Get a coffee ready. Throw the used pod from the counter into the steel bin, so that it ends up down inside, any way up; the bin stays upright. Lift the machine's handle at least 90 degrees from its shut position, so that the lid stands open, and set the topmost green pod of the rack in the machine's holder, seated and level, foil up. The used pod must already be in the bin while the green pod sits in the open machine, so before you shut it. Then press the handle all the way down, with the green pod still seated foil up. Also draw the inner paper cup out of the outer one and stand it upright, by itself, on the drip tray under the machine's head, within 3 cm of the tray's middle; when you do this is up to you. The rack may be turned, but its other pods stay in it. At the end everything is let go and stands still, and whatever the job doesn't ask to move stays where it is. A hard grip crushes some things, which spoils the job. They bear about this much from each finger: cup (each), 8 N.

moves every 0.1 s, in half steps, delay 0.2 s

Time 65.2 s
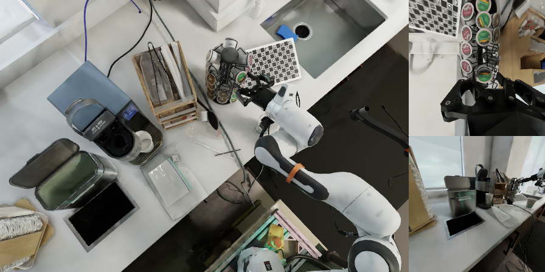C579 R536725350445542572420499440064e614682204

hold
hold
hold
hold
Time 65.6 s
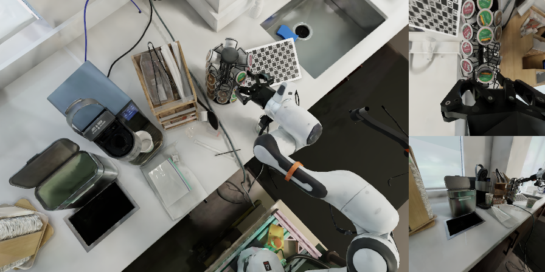C579 R536724351445541573420499440064e614682205

hold
R500500498500500500460
R500500498500500500460
R500500498500500500460
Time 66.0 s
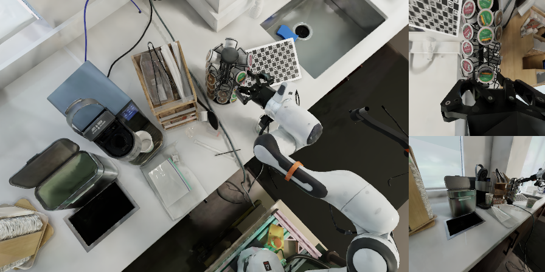C579 R536724351445541573420500440062e614682205

R500500498500500500460
R498500496498500500460
R498500496498500500460
R498500496498500500460
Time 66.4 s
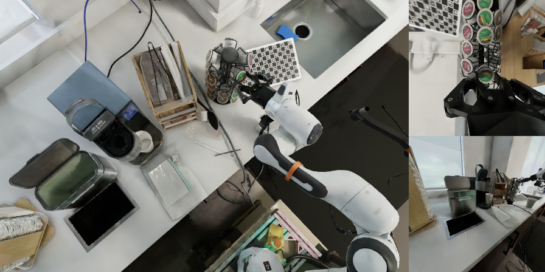C579 R536724351445541573420500440049e614682205

R498500496
R498500496
R498502496
R498502496
R506494487
R515488478
R524480469
R531476461
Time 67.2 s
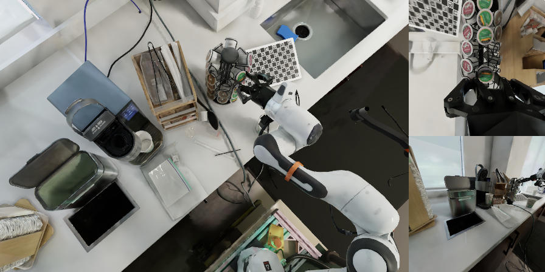C579 R536724351445541573420500440049e614681205

R538470450
R541464440
R525464426496498498490
R506464414493498495490
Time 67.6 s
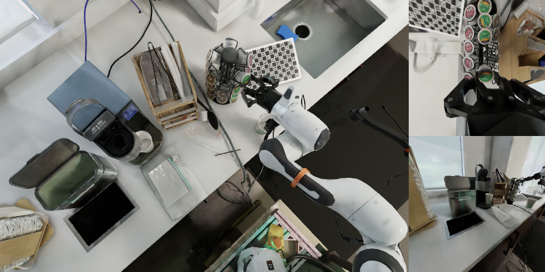C579 R541720346446542573420500440049e616680198

R492476429493498495490
R474482431489498493490
R460488431485498488490
R450486426484498486490
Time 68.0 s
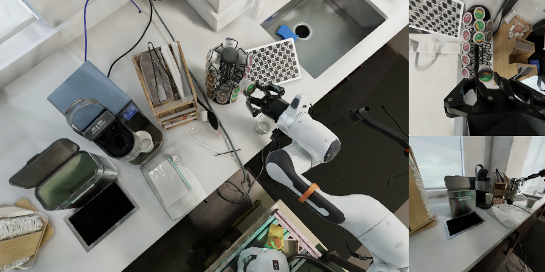C579 R542715335445544571421500439049e618676187

R466490446487500488490
R463490451485502488490
R455490455485502486490
R441484451484500486490
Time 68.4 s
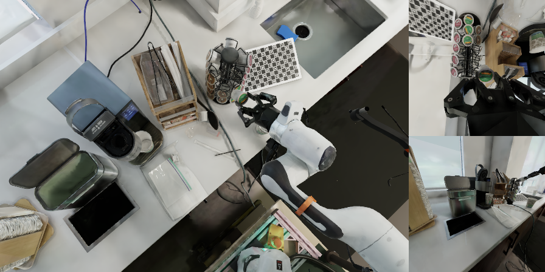C579 R534713325446552566423501437049e614670180

R431480454484500484490
R428480459484502484490
R428478463484502484490
R452482478489504489490
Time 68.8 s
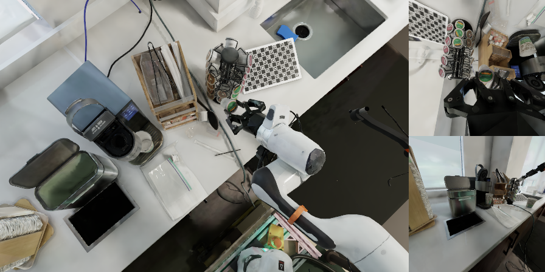C579 R523711317449561561424501435049e608664177

R454478483489504489490
R452474482489502489490
R440466479487502486490
R455466487491502491490
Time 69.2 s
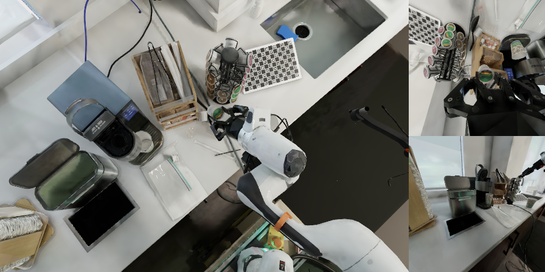C579 R512711311453569555425502434049e601658177

R449466488491502489490
R441468487489502489490
R428466482487502488490
R443464491491502491490
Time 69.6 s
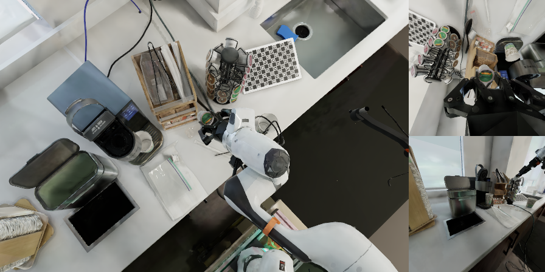C579 R503710307457575550426502433049e595655177

R438466493489502489490
R436468493487502488490
R425466487485500486490
R440466493491502489490
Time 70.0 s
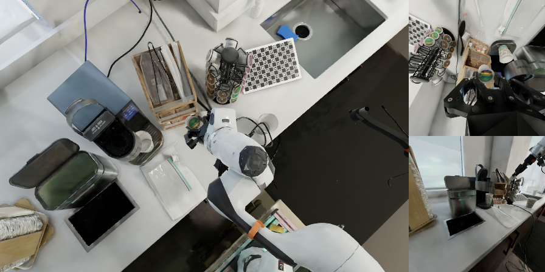C579 R492709302461581544427502431049e588652179

R436466495491502489490
R434470494489502487490
R423468491485502486490
R440468499489502489490
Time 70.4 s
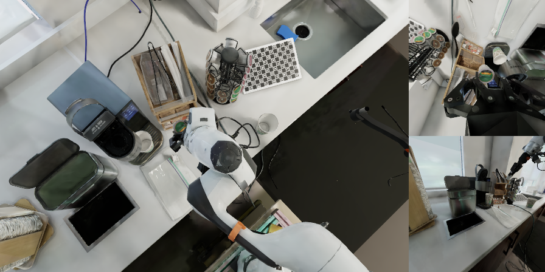C579 R481708299466586538429502430049e579649182

R435468503489502487490
R433472502490502485490
R424472499488500482490
R441470507491498487490
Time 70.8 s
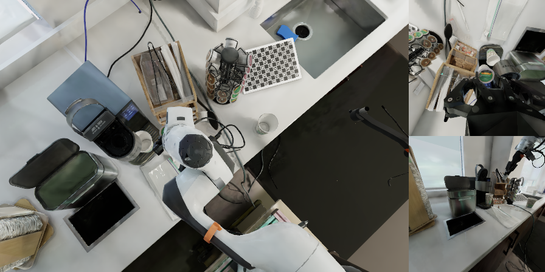C579 R470708294471591530430501429049e567647184

R437470509492498485490
R433470506492498483490
R423468501490496481490
R439466507494496483490
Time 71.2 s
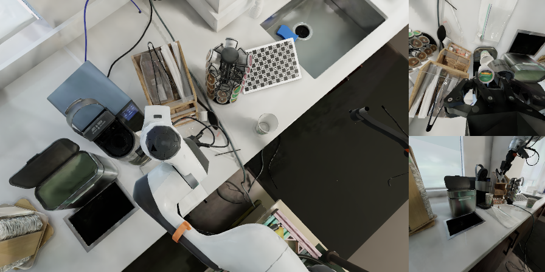C579 R459709291477595521430499428049e552647185

R433468508494496483490
R431470508494498481490
R427470508492498481490
R442470513496498485490
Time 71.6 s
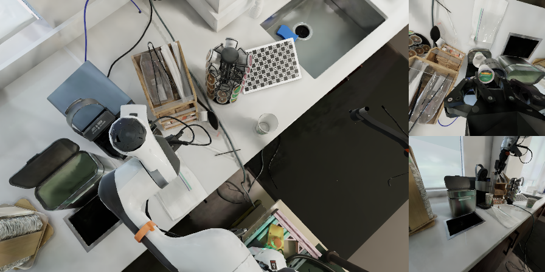C579 R448709288483598513432498427049e533650185

R444476518497498488490
R451478521499498490490
R455476521499498492490
R465472522
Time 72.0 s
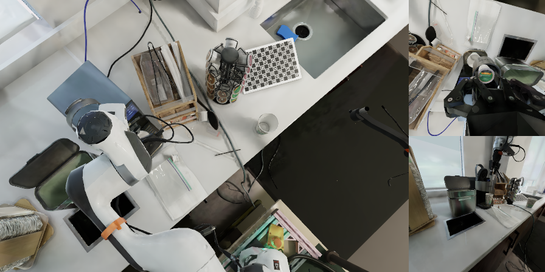C579 R438710286490599507433499426049e518657187

R471472523
R477472522
R482470520
R484470518
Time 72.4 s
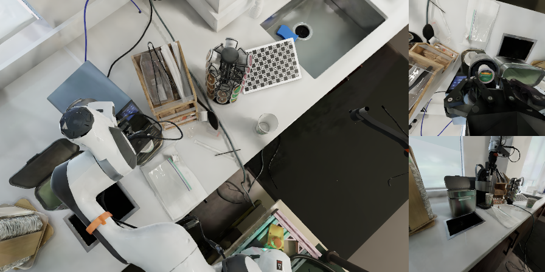C579 R432712287493600505433500426049e510663191

R486468516
R486470516
R486470516
R490468515
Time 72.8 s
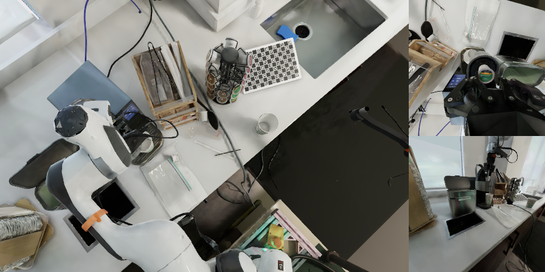C579 R429714288494600506434500425049e508666193

R494464513
R499462510
R501460508
R501460508
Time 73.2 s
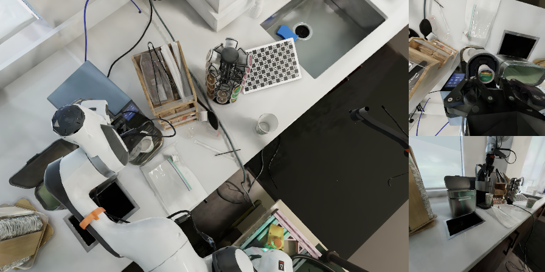C579 R427715289494600506434500425049e506668195

R503460508
R503466506
R502476504
R500488500
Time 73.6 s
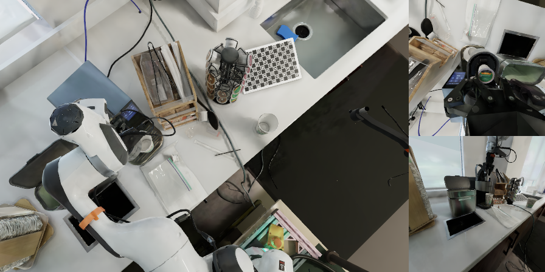C579 R427712290493600507434501425049e506668195

R500496498
hold
R502502498
R502502498
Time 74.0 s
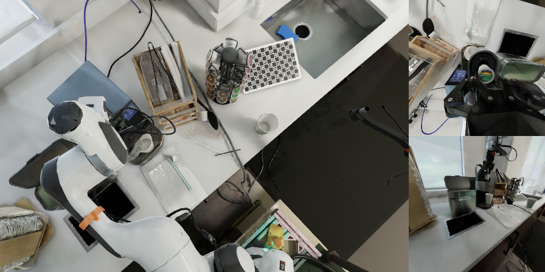C579 R427710290493599507434501425049e507668196

R504502498
R504502498
R504502498
R504502498
R504502498
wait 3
